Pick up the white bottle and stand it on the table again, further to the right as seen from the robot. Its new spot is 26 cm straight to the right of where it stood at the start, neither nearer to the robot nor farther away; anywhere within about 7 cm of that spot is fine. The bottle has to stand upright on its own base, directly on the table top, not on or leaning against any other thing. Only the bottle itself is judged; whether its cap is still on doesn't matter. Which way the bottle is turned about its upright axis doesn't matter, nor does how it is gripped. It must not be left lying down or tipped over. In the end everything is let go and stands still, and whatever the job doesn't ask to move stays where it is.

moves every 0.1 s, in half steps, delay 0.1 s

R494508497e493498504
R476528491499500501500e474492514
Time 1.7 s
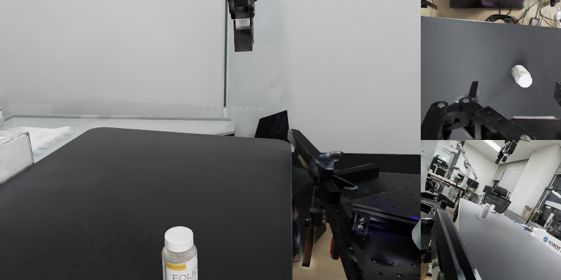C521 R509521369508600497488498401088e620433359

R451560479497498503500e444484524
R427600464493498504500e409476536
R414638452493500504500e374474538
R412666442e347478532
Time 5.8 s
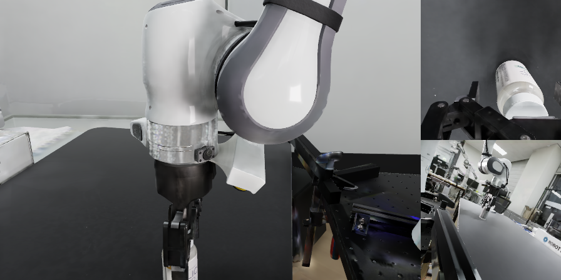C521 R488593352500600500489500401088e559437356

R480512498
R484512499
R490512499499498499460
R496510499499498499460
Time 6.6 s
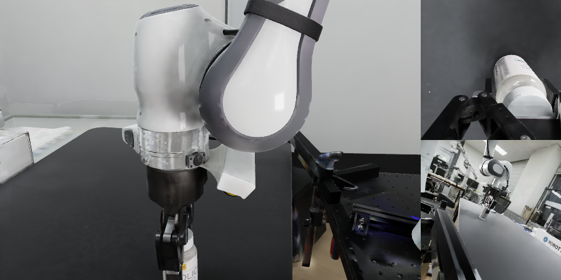C521 R486595352500600499490499400055e555439355

R503496500500500500460
R503496500500500500460
R503496500500500500460
R503496500
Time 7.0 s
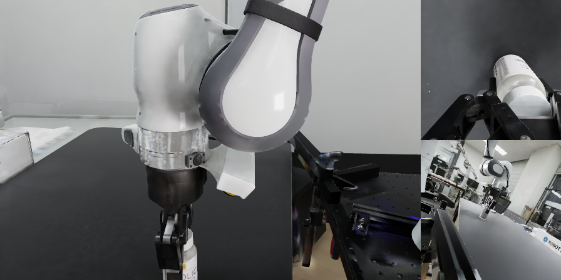C521 R485595352500600499490499400050e556439355

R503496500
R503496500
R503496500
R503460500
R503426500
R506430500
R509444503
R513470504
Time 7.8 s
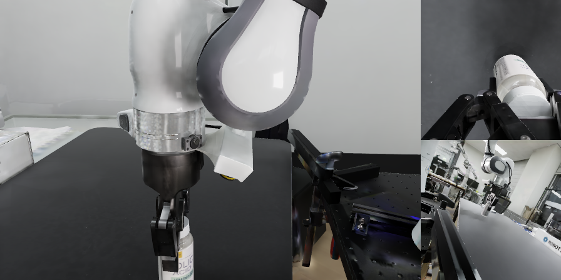C521 R484588351499600498491498400050e560437356

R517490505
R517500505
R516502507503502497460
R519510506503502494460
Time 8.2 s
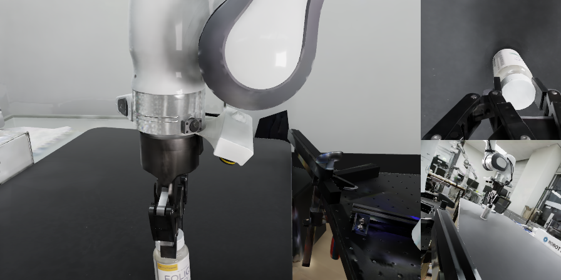C521 R484584351498600497491497400038e564435357

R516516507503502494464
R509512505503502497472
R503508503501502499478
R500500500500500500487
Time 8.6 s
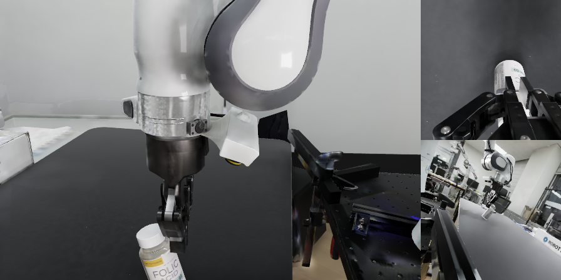C521 R486585352500600498491498400009e564435358

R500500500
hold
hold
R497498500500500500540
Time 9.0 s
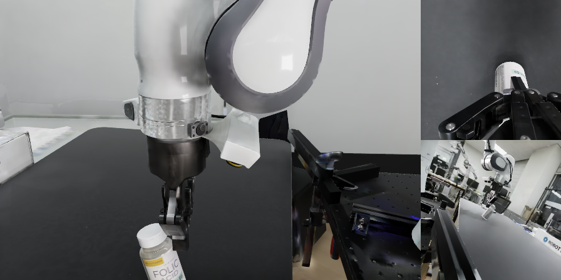C521 R486586352500600498491498400000e564435357

R497498500500500500540
R497498500500500500540
R497498500500500500540
R499498499500500500540
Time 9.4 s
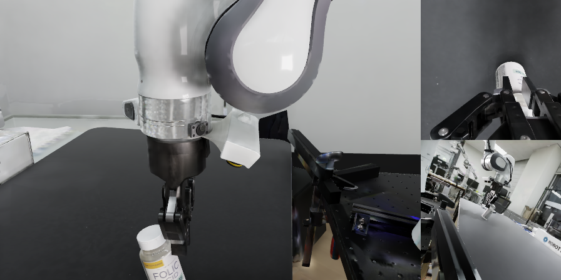C521 R487586352500600498490498400024e564435357

R499498499500500500540
R499498499500500500540
R497498500500500500540
R497498500500500500535
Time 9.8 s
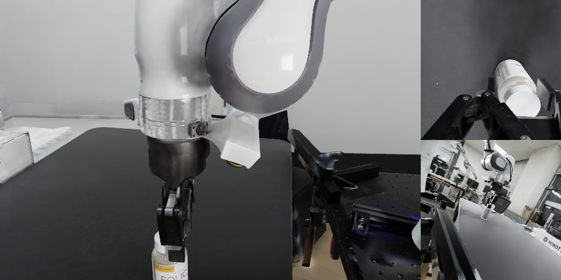C521 R487586352500600498491498400058e564435357

R497498500500500500526
R497498500500500500518
R497498500500500500510
hold
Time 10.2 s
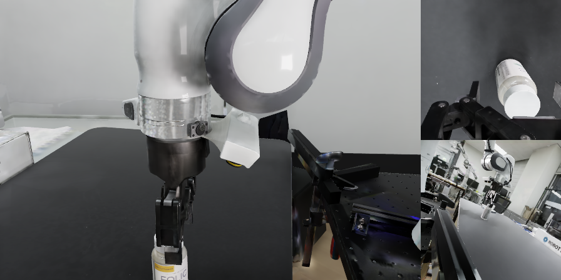C521 R486586352500600498491498400088e564435357

hold
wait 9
R487522496
R473542494
R473542494
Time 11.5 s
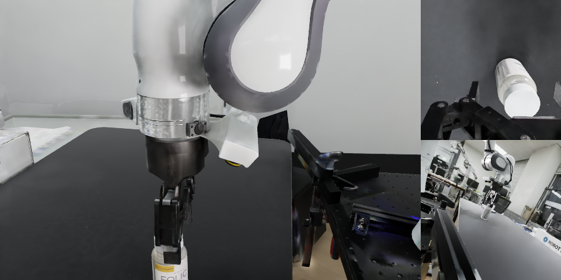C521 R486586352500600498491498400088e563435357

R473552494
R477554492
R481544491
R485532489
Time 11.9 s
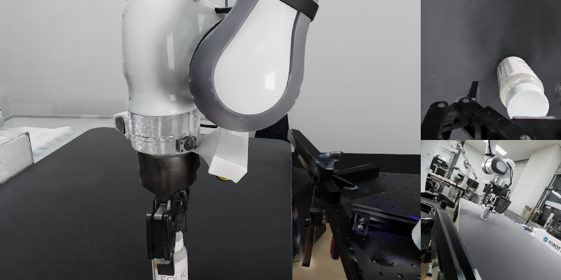C521 R484591352502600500490500400088e558438356

R487520491
R488512492497500506500
R490510490497500506500
R491510492497500506500
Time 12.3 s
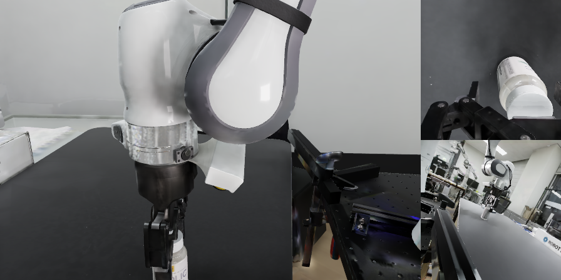C521 R483593352502600500490500401088e555439355

R496510493497498503460
R498508496499498501460
R500504500499498501460
R500500503499500501460
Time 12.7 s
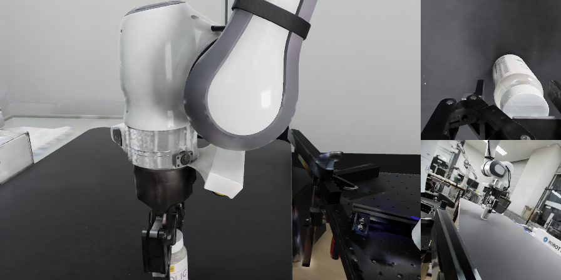C521 R482594351500600499490499401073e554440354

R500498503500500500460
R503498503500500500460
R503498500500500500460
R503498500500500500460
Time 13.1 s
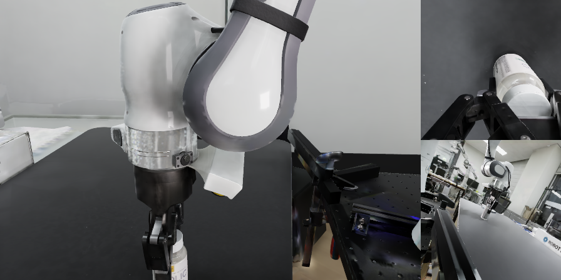C521 R482594351500600499490498401051e554440355

R503498500500500500460
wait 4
R503462500
R503428500
R504430501
R509442503
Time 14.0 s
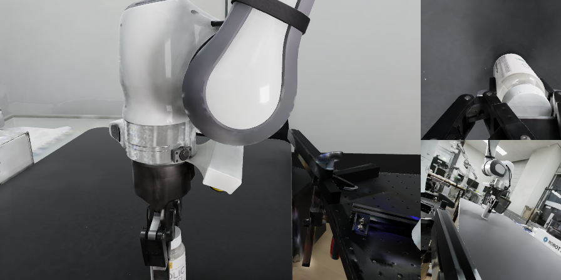C521 R481591351499600498491498400051e556439355

R511464505
R516482507
R514492508
R512494508504504496490
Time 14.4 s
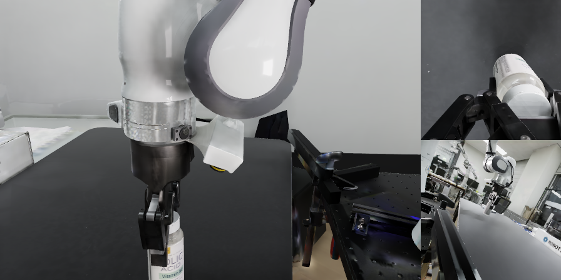C521 R481586350498600497491497400051e561436356

R507492504
R503492500
R501494496
R500496497
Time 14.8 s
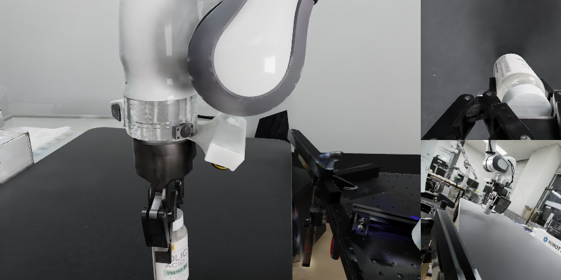C521 R482586351500600499490499401051e561436357

hold
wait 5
R502490516
R504478534
R509472561
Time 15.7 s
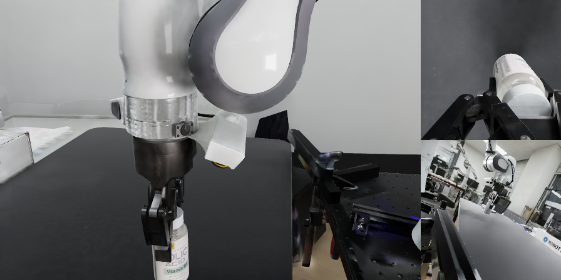C521 R482585352500600499489499401051e562436357

R514468579
R517470593
R519476597
R519482597497494500490
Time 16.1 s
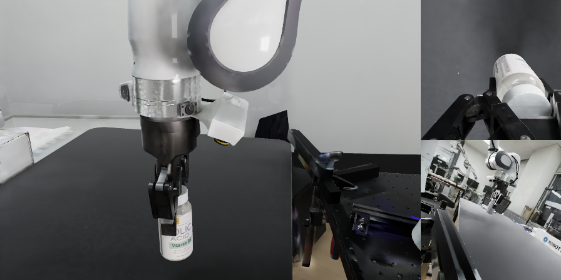C521 R484581363500600500488500401051e566434360

R519486594497494500490
R517490593499494501490
R516494594
R516496594
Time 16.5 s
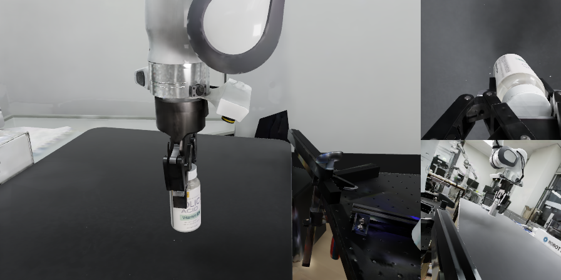C521 R486580378500600499488499401051e568433364

R514498596
R513502594
R510504594
R509510593
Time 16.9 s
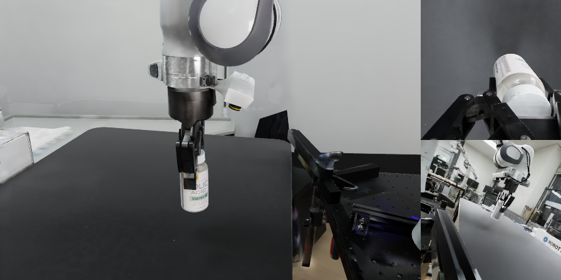C521 R489580392500600500489500401051e569433367

R507516595
R503528596
R497536593
R488534574
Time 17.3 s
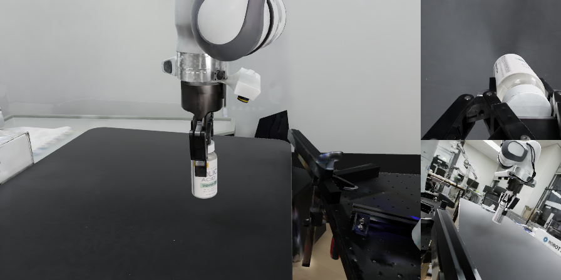C521 R494581405500600498489499401051e568433370

R484542561
R479546552
R479548546
R479540537
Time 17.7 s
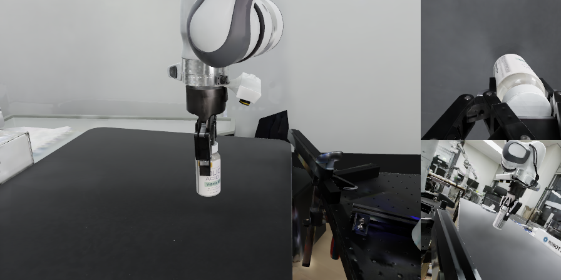C521 R495585412501600498489498401051e563435372

R477540530
R477538522
R475536518
R476536516
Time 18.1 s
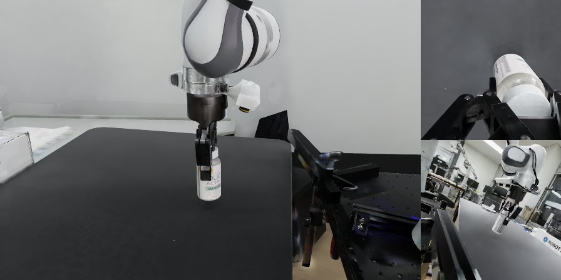C521 R495589415501600498489498401051e559437372

R476532516
R476530516
R478532515
R478530515
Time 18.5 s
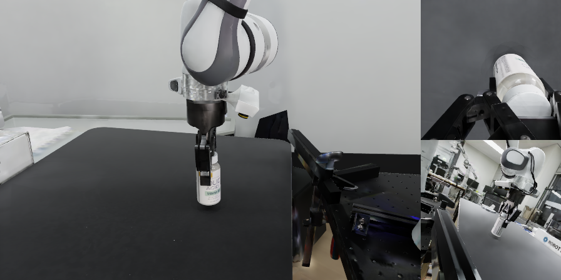C521 R495591415502600498489498401051e556439373

R479526513
R479522513
R479518513
R479514513
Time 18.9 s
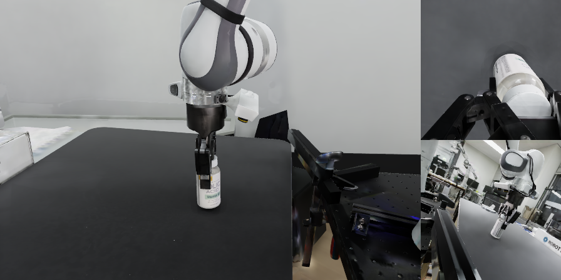C521 R495593415502600498489499401051e555440373

R479514513
R479514513
R483512512
R489510509
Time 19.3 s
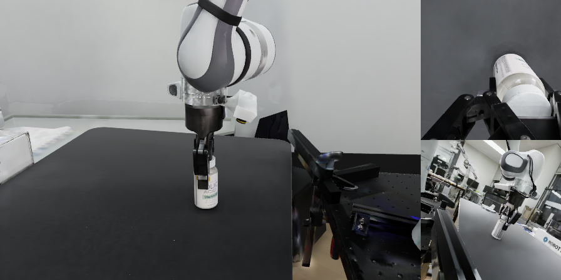C521 R494594416500600499490499401051e554440374

R493506504
R497504500
R501504499
R504504498
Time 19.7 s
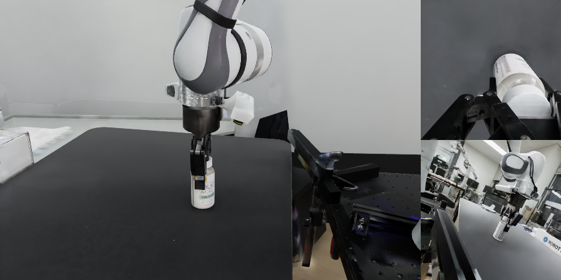C521 R492595417499600499490499400050e552441374

R504504498
R504504498499500499538
R504504498499500499538
R504504498499500499538
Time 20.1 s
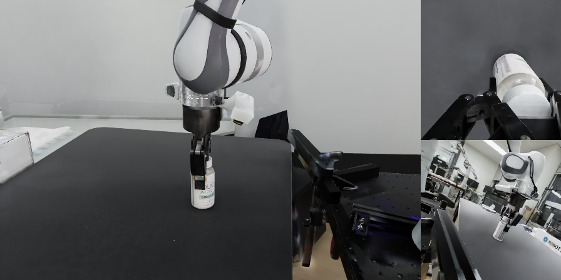C521 R492595417499600499490499400054e552441374

R501502499500500500531
R497496500500500500523
R497492500500500500515
R497492500500500500506
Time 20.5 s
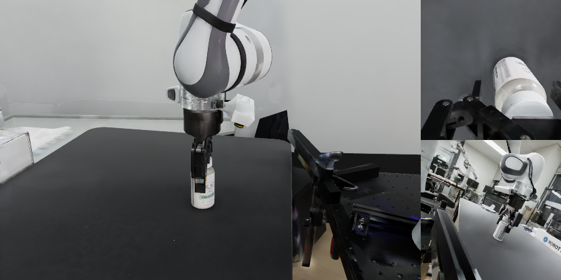C521 R493596417500600499490499400085e551442374

R501492499
R503494497
R504494498
R504494498
R504494498
R504494498
R504494498
R504468498
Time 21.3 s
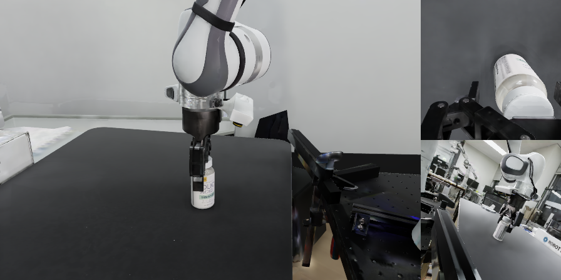C521 R492596417499600499491499400088e552442374

R504440498
R503416497
R503402494
R504398490
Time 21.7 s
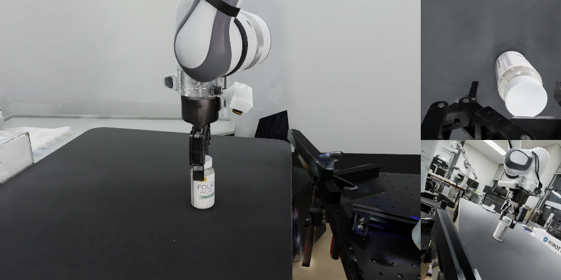C521 R492588418501600499492499400088e557439373

R507400490
R508432488
R510462490
R510490490
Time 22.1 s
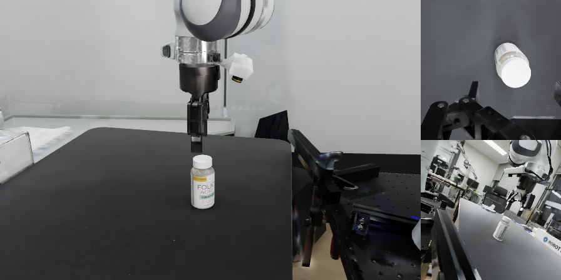C521 R491574418500600498492498400088e568434372

R508504491
R507508493
R503508494
R500506497
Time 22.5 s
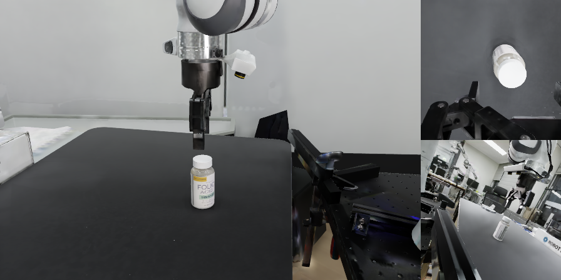C521 R493573417500600498491498400088e570433372

hold
R497502503
R499502504
R497502503
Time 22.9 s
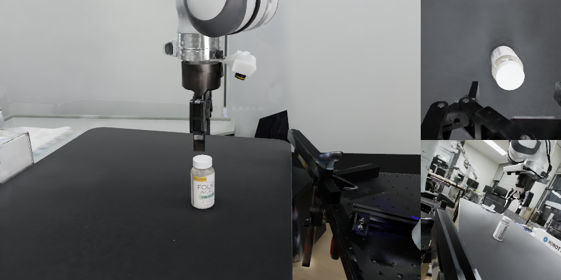C521 R493574417501600498490498400088e570433372

R497502503
hold
hold
hold
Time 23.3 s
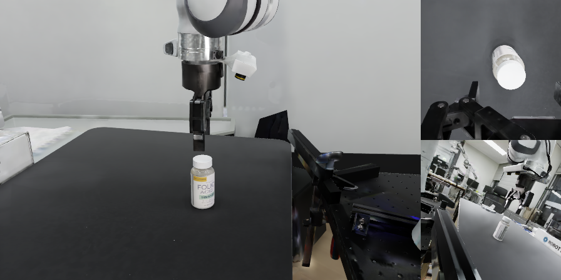C521 R493574417500600499490499400088e570433372

hold
hold
hold
hold
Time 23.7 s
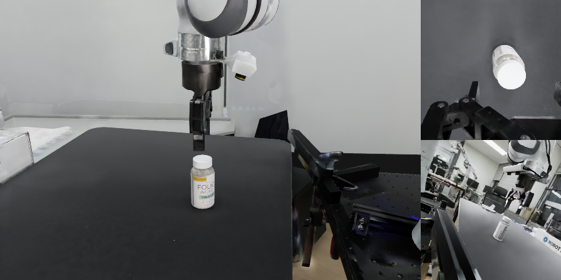C521 R493574417500600499490499400088e570433372

hold
hold
hold
hold
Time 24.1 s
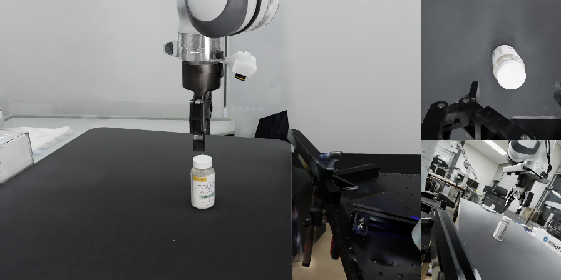C521 R493574417500600499490499400088e570433372

hold
hold
hold
hold
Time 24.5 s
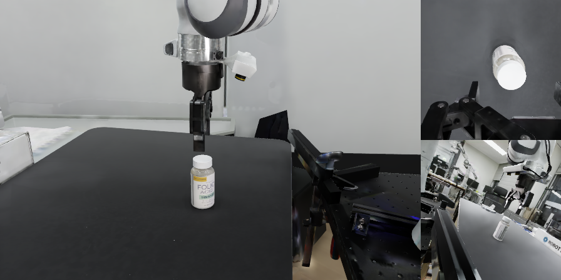C521 R493574417500600499490499400088e570433372

done
